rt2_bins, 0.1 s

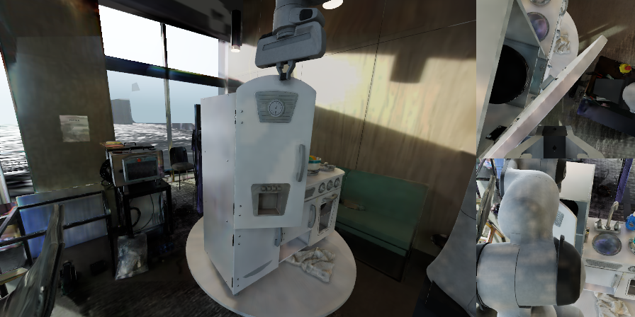R 430 42 873, 0 3 -100, -98 -20 0, 0. Camera 63 485 755, 77 -59 -23, -60 -80 2

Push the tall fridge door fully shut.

0 134 125 128 127 128 128 255
